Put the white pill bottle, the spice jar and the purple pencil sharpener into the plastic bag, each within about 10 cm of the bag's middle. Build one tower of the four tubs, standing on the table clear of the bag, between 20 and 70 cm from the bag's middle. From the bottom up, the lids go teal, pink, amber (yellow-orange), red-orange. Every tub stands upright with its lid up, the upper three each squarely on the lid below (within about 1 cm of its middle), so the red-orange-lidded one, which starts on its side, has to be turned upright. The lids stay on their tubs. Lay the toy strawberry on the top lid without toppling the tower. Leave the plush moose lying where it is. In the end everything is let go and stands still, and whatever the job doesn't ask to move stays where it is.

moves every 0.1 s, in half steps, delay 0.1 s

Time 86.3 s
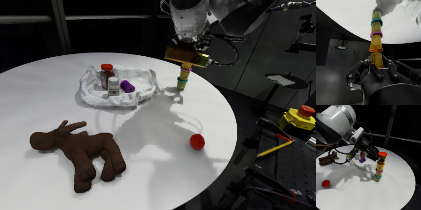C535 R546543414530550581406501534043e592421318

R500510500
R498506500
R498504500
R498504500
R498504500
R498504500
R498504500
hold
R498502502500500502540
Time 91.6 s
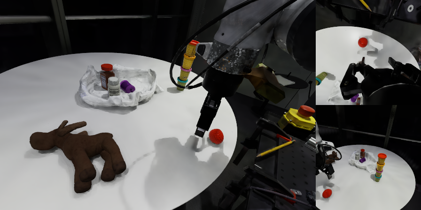C535 R544572326500600501456501410083e604413307

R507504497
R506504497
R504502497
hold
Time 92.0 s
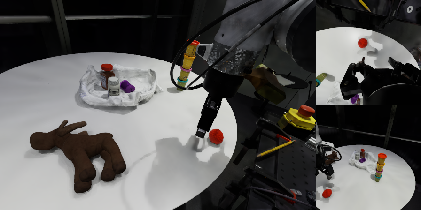C535 R545573325500600500456500410083e603413307

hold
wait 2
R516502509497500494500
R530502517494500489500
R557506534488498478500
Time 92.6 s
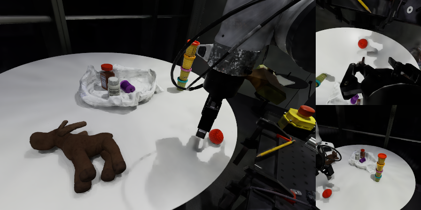C535 R546573326502600499456500410083e603413308

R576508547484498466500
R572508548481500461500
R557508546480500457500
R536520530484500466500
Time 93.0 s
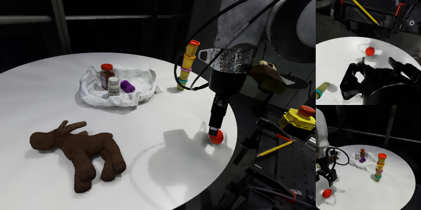C535 R558575331518598491456500410083e603414310

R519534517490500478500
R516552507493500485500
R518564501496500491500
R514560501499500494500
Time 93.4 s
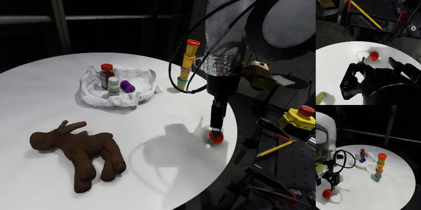C535 R562580332527595486456499410083e598417314

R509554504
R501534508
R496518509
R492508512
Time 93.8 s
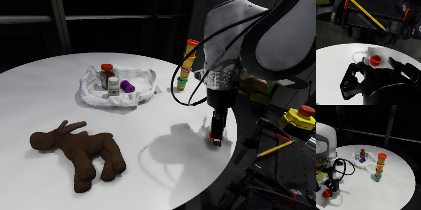C535 R564586330528595486456499410083e593420316

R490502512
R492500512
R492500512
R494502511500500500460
